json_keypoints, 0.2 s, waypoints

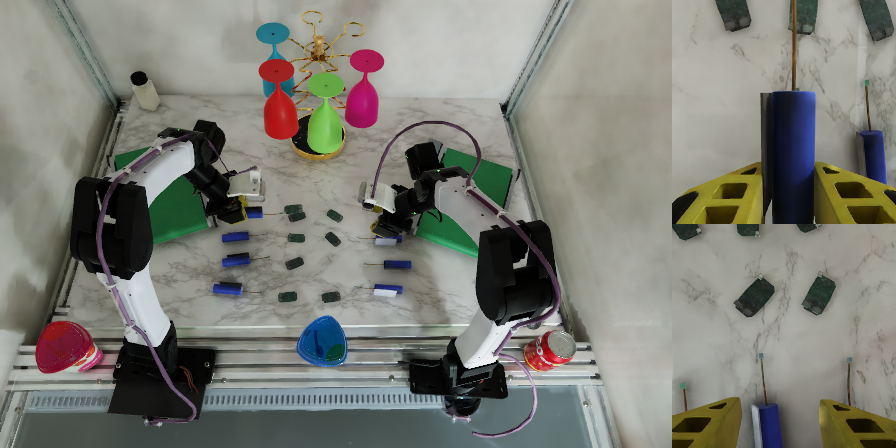R 329 -126 95, 12 55 -82, 99 -9 9, 40. L 330 182 84, -6 -44 -90, -99 -8 10, 22. Camera -175 -30 946, 49 0 -87, 4 -100 3
{"right": {"points": [313.5, -192.1, 193.4, 298.9, -123.0, 91.9, 358.1, -128.4, 97.2]}, "left": {"points": [336.9, 234.1, 191.9, 308.9, 180.1, 86.4, 350.4, 183.3, 82.1]}}

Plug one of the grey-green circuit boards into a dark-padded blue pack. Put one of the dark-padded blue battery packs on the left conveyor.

{"right": {"points": [312.7, -213.1, 167.8, 282.5, -152.5, 64.3, 342.1, -152.3, 64.2]}, "left": {"points": [333.2, 262.0, 206.6, 334.2, 211.3, 97.4, 352.9, 218.3, 96.1]}}
